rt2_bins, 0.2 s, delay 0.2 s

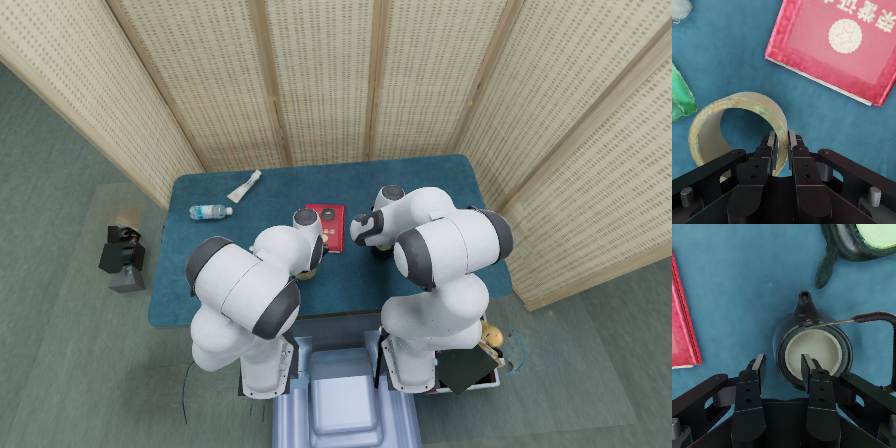R 375 -168 82, 0 6 -100, -19 -98 -6, 35. L 306 79 78, 1 1 -100, 32 -95 -1, 10. Camera -190 -9 1214, 50 0 -87, -4 -100 -2

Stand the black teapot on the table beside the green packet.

0 128 128 124 129 127 128 254 142 120 128 129 127 99 255
